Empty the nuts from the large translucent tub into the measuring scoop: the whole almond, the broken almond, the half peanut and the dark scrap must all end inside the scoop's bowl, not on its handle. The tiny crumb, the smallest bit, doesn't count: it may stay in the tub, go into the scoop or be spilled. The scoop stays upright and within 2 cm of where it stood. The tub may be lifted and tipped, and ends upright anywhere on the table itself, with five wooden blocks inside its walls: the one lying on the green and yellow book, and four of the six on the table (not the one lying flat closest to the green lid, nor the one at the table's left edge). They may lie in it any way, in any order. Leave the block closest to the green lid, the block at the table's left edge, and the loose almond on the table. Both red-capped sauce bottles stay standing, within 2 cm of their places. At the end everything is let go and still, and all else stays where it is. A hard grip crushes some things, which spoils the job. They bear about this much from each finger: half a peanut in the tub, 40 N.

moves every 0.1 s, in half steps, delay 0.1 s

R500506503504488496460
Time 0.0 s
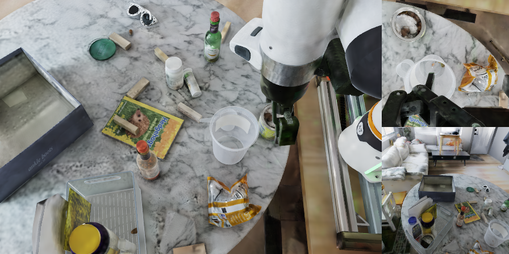C564 R543641320512599494506494400084e650543332

R500512506509478492460
R499518510514464486460
R497520511518454482461
R493518513520450480470
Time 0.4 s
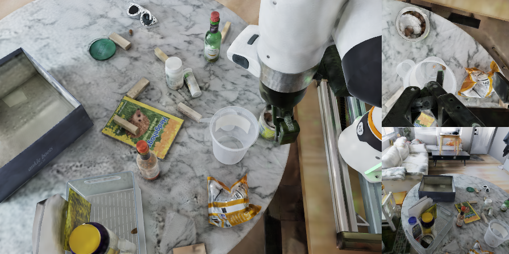C564 R543644321515599499516497401059e647542332

R490516513521448479479
R490514513521448479488
R490514513521448476500
R490512513521448476500
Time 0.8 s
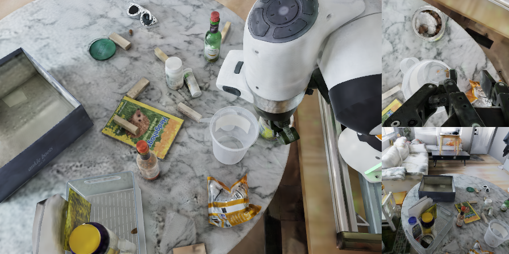C564 R543648323522597514539505408034e639539332

R490512513521448476500
R489512514521448476500
R489512514523448477500
R489512514521448479500
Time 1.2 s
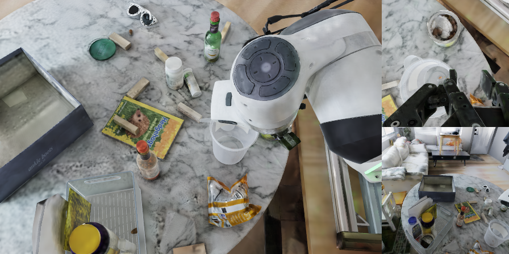C564 R543652325526592530561508422034e630537330

R489512511521448479500
R489512511520448477500
R489512511523448477500
R487510513523450477500
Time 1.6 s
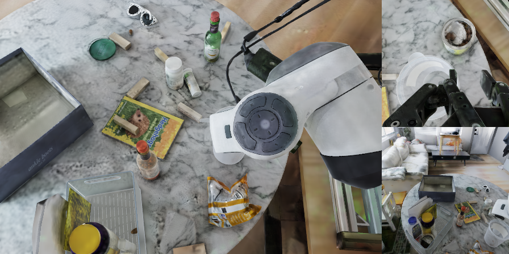C564 R542655326524586545580509441034e624536329

R489510511521450479500
R489504508516464485500
R489502508516466485500
R490502510516466485500
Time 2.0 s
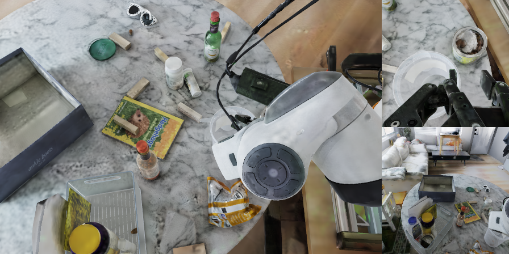C564 R541658328520579558592506460034e618535327

R491502511514468486500
R493506510516466485500
R494506511516464485500
R497504508511472489500
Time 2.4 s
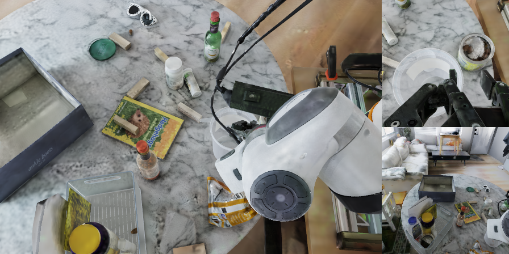C564 R540660329515574565597502475034e615535326

R499500507509482492500
R497494506506490497500
R497492506504494499500
R497492506
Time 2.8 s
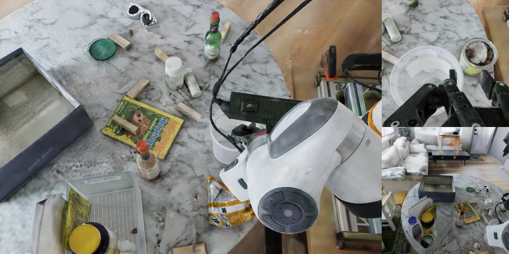C564 R540661329513572569599499483034e613535325

R497492506
R499492504
R500494503
R501494501
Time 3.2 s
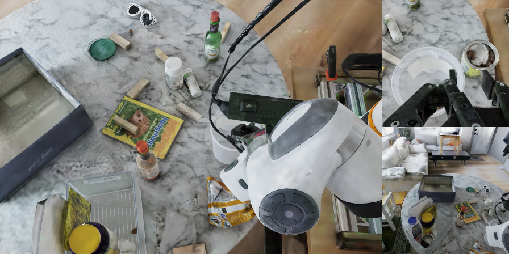C564 R540661329512571570599499484034e613535325

R500496500
R500496500
hold
hold
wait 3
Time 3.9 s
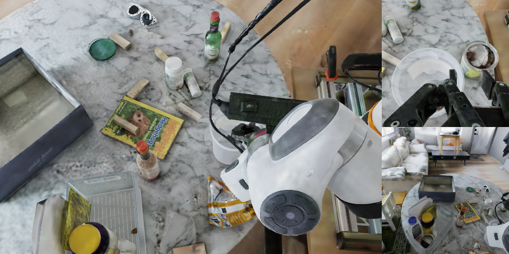C564 R540660329511571570599499485034e613535325

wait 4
R500520508
R500536514
R499548518
R496550516
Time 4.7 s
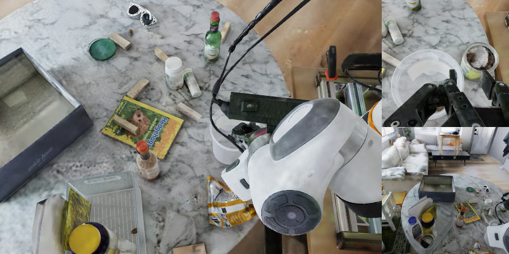C564 R540661330511570571599499486034e613535325

R494552514
R494550511496504504500
R494548511496504504500
R496544510496506504500
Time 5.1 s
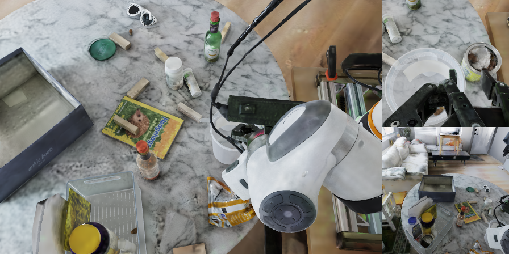C564 R541665332511569571599497487034e610536325

R496542510496506504500
R494542508496506504500
R494542508496504504500
R494538508496504504500
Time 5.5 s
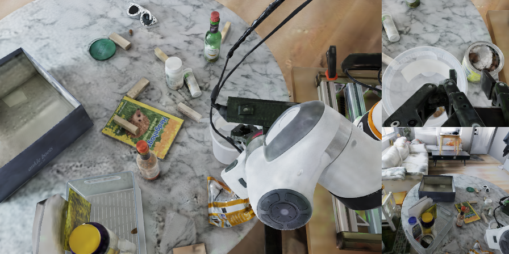C564 R541668333511569571599497487034e608536325

R494532506496506504500
R496526504496506504500
R494524503494506506500
R493522501496504507500
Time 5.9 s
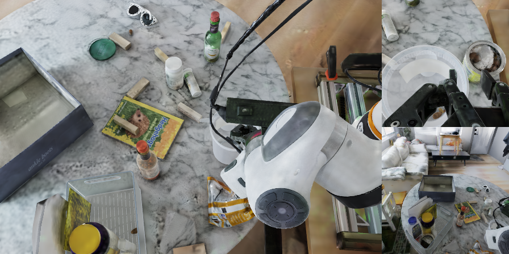C564 R541669334512569571599497487034e606536325

R494522500496504507500
R497518503497504503500
R499514501
R499508501
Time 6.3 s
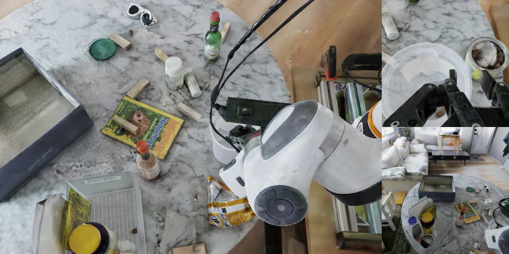C564 R540671334511571570599499485034e605536324

hold
hold
R497496497
R497496497
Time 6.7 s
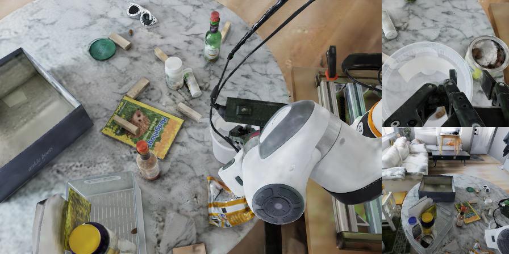C564 R540672334512571569599499485034e604536324

R497496497
R497496497
R499496499
R499496499
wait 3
R501498499500500500465
R503498500500500500465
R503498500500500500468
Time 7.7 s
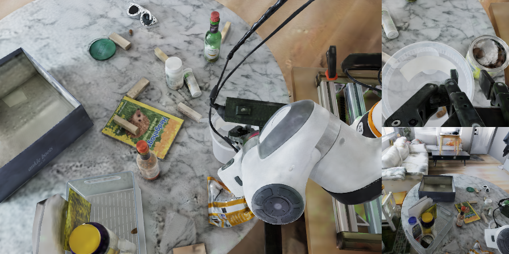C564 R540672334512571569599499485027e604536324

R503498500500500500477
R503498500500500500486
R503498500500500500494
R503498500500500500494
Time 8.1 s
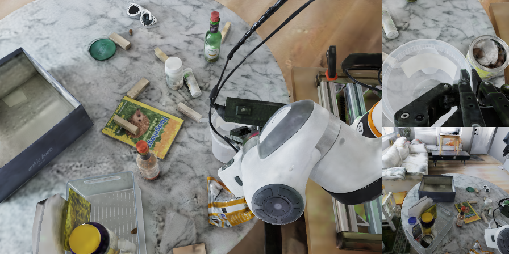C564 R540672334512571569599499485005e604536324

R503498500500500500494
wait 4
R503478500497500500494
R504458501494500500494
R504456504482500501495
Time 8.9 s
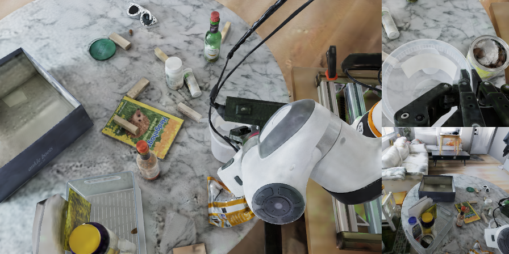C564 R539671334511571569599499485005e606536325

R504464510469500503494
R504476516458498505495
R504488516449498508494
R504496516445498510495
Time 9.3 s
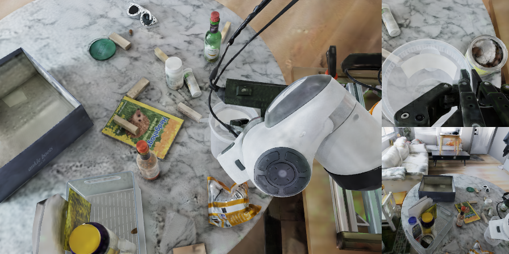C564 R539666335511580559599498484005e617535328

R503500514443498511494
R501504513445498513494
R500508511445498513495
R500512508445498513495
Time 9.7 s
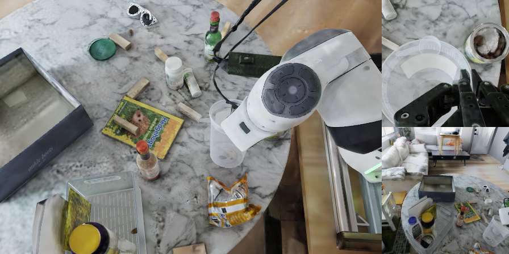C564 R539666337508593536599498484005e630537334

R497514508445498513494
R497516508445498513495
R496518507446500511495
R494520506446500511495
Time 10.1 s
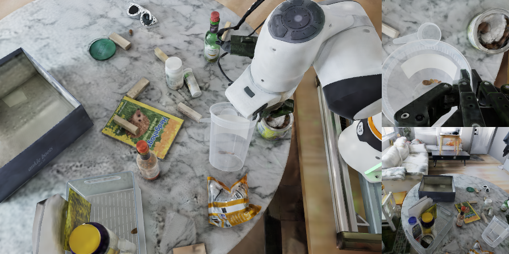C564 R539668339504600509599498485005e637539341

R493522504446500511495
R492524503446500511494
R490524504449500511495
R490520507465500510495
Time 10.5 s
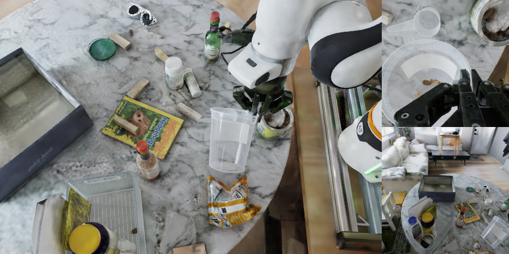C564 R540671339500598482599498486005e638540348

R490520510469500508495
R487520513469502508495e473506547
R486520514470502507495e469506548
R484522521470502507495
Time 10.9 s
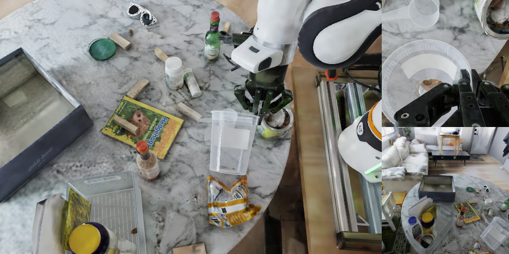C564 R540673338496593463599498486005e638542355

R483520525470502507495
R483518528480502506495
R486514531492502503495
R489510528
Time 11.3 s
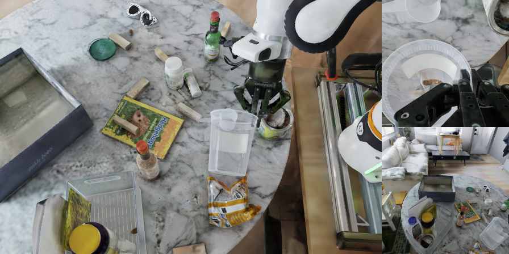C564 R539675337493585448599500486005e636544362

R490508527
R490506527
R491506528
R491506525
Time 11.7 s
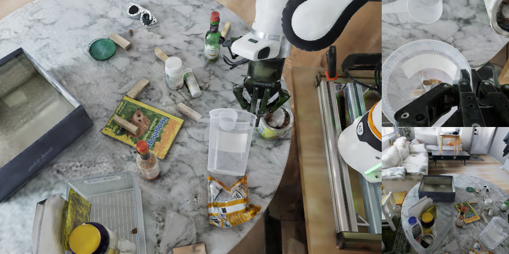C564 R539675338492585448599500486005e635544363

R496506518
R497504508
R500502503
hold
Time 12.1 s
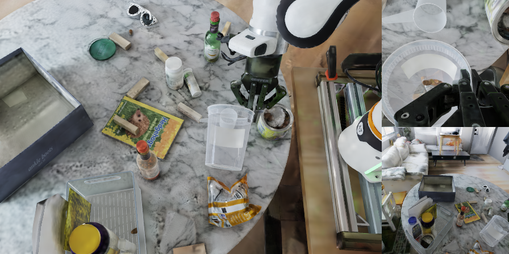C564 R538676341493586449599500486005e632543362

hold
R501498496
R500498497
R501498496
R500498497
R501498496
R500498497
R501498496
R501500501487500501495
R503504508477500503495
R503506514467500504495
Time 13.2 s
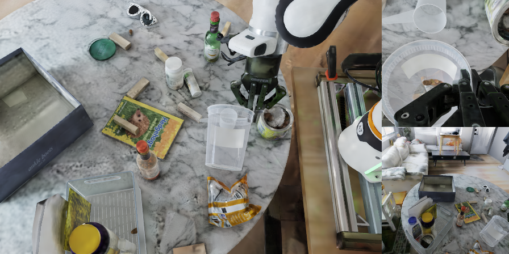C564 R538677341492585447599500485005e632543363

R501504521463500506495
R498502524463498506495
R496502524465498504495
R494498517477498503495
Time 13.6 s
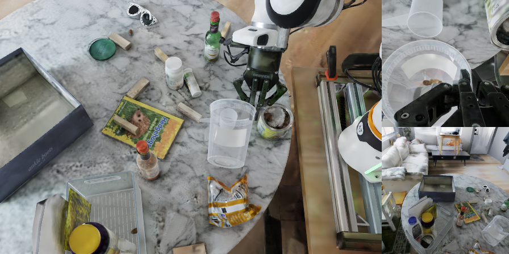C564 R540679344489574433599500484005e630546370

R491494511487498501495
R493492504494496500495
R494492503
R497494506494498500495
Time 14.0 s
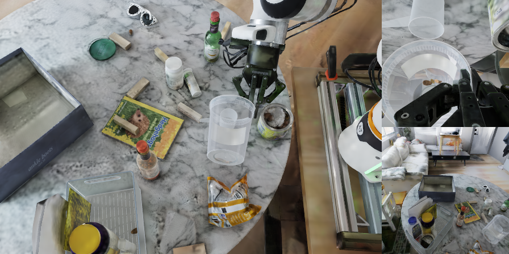C564 R539679345488568428599500484005e628548374

R497494508493498501495
R497496511490498501495
R497496508490500501495
R497496506490500501495
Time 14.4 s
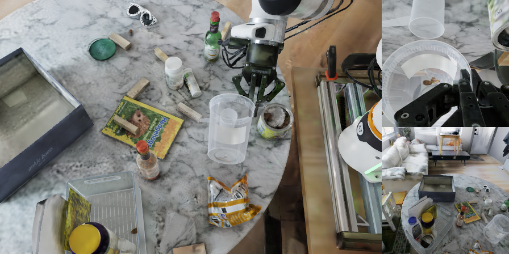C564 R539679346489566425599500485005e627549376

R497494506489500503495
R497496506487500501495
R497496506487500501495
R496496504489500503495
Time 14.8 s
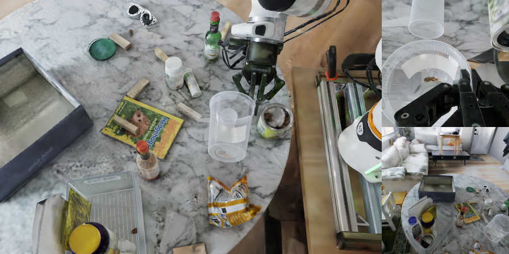C564 R539679346488562422599500485005e627551378

R496496504489498503495
R497496506489498503495
R497496506489498503495
R499496507489498503495
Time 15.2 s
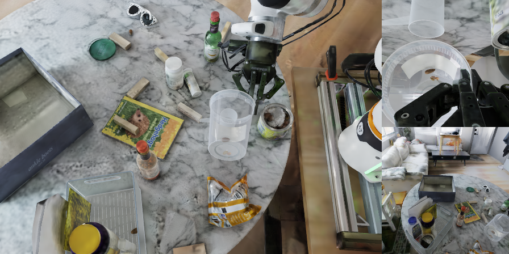C564 R539678347488557419599500485005e627553381

R499496507489498503495
R499498507489498503495
R497498508490498501495
R500498508490498501495
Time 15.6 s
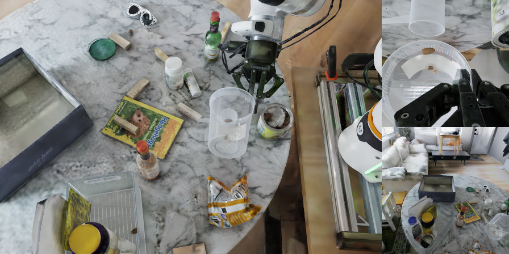C564 R539678347487551415599500485005e628556385

R500500508490498501495
R501500510490498501495
R501502510490496501495
R501502510492496503495
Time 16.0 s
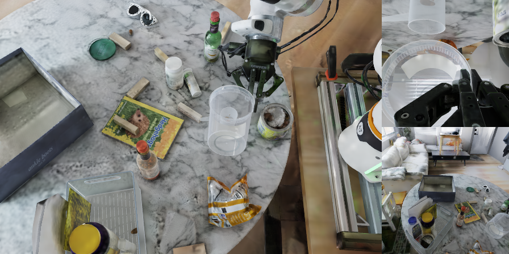C564 R539678348486546413599500484005e628559388

R501502510492496503495
R501502507494496503495
R501502507
R503502506
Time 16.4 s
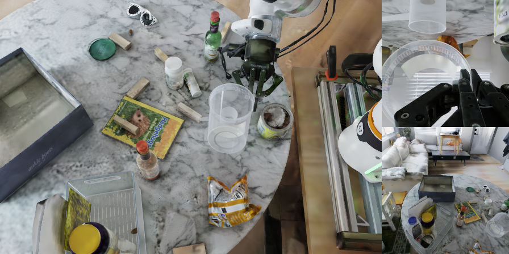C564 R539678348485542410599500483005e629562390

R503502506
R504502504
R504502504
hold
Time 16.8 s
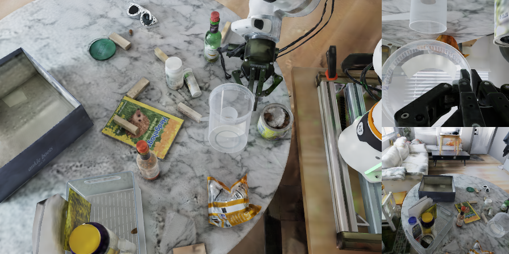C564 R539678349486541410599501485005e629563391

hold
hold
hold
hold
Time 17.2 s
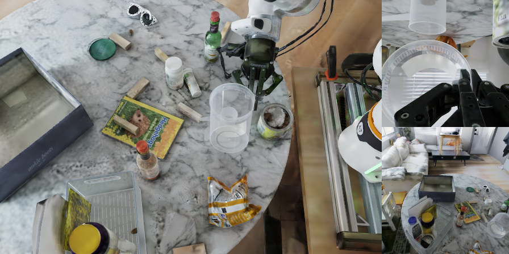C564 R539678349487542410599501486005e629563391

R499498493513502496495
R496496487524500493495
R497494480540502492495
R506500475552502490495
R517506472561502488495
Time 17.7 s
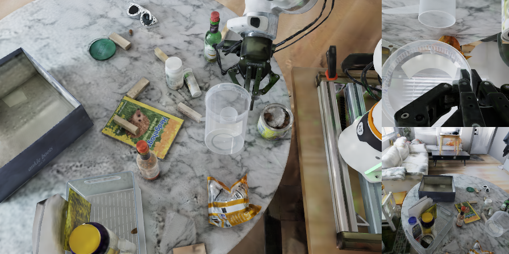C564 R536675348487549414599502487005e630559387

R524516470564504485495
R528524472564506482495
R530528473561506482495
R530526479561506485495
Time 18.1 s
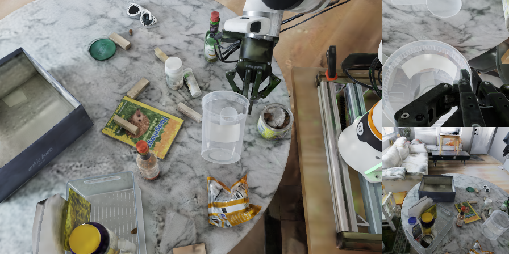C564 R535672343490572431599503488005e631548372

R528522483559506486495
R526514486559506489495
R523508486557506492495
R521502485555506493495
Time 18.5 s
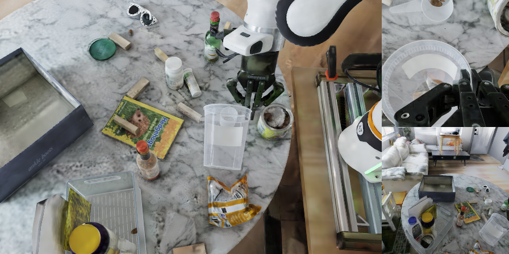C564 R536671340496590456599499489005e634542358

R520500483554506495495
R520498483554506495495
R521500485554506495495
R523502486552506493495
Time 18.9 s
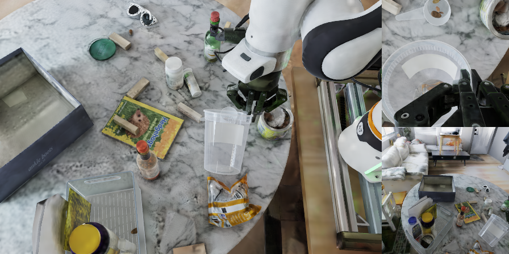C564 R536668337499599483599499488005e637540348

R526504486552504490495
R527508487552504490495
R525508489554504489495
R521510490554504489495
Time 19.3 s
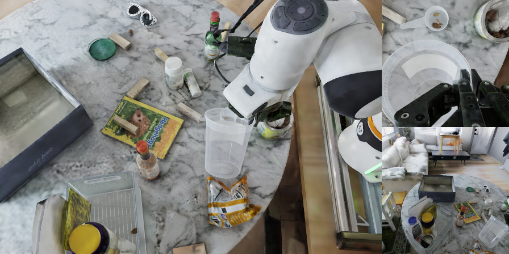C564 R537665334500599511599501487005e637539341

R517514492554504486495
R514520489554504486495
R511526486554504483495
R510532482554504483495
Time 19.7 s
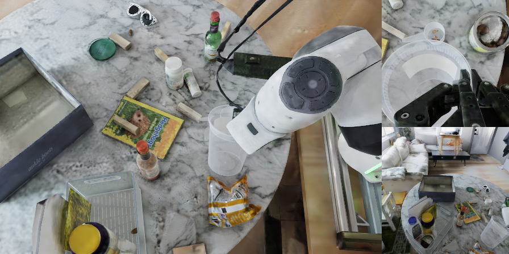C564 R538663331503593538599503486005e633537334

R510536479554504483495
R509542477550502482495
R509546477544502482495
R510544482530502485495
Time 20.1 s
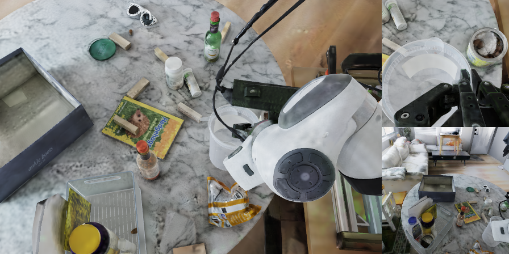C564 R538663329506579561599504486005e620536328

R511548486517504486495
R514546492509502489495
R517546497504502490495
R518544499504502490495
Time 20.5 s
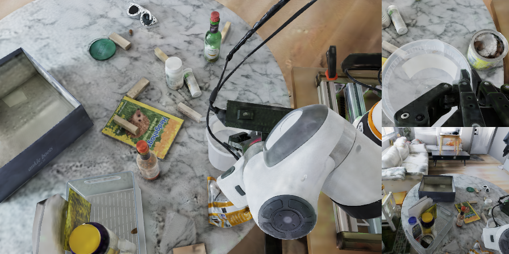C564 R537666327509573568599502485005e609536324

R521544499503500492495
R520542497503500492495
R520536497503500492495
R521534496500500492495
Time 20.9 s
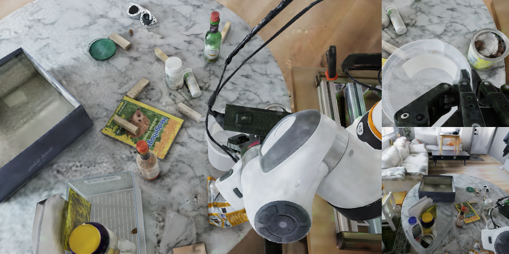C564 R537668327509572569599502485005e605536324

R521530496500500492495
R521528496500500492495
R521528496500500492495
R520526497500500494495
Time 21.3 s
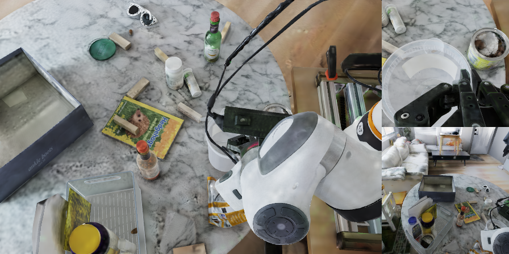C564 R537669327510571570599501485005e604536323

R516520499
R511512500
R506506500
hold
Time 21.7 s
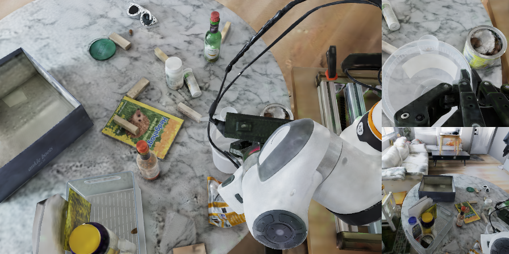C564 R539672327511570570599499485005e601537323

hold
R503500500497500500529
R503500500497500500529
R503500500497500500527
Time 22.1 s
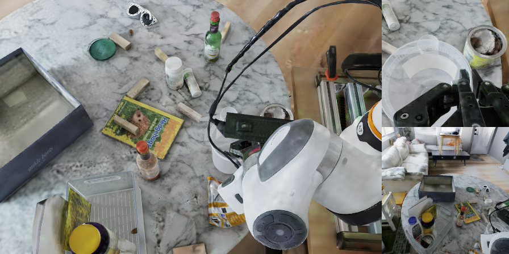C564 R539672327511570570599499485011e601537323

R501496501499500499519
R500460489497500500511
R497424477
R503424508489500503500
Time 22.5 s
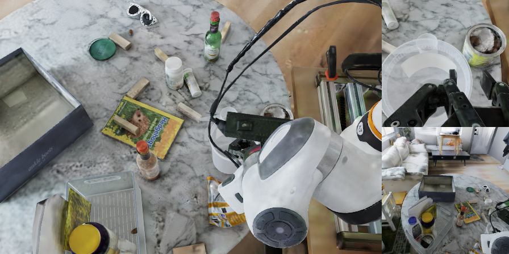C564 R540672326512572569599499484034e603537323

R510434544482500504500
R519454579476502507500
R521474569480502506500
R524490575477500506500
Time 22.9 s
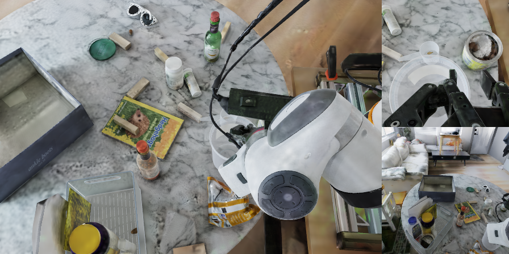C564 R540664331511577563598501482034e616535327

R525498574475500506500
R525504585470500507500
R520502571476500504500
R517502574476498507500
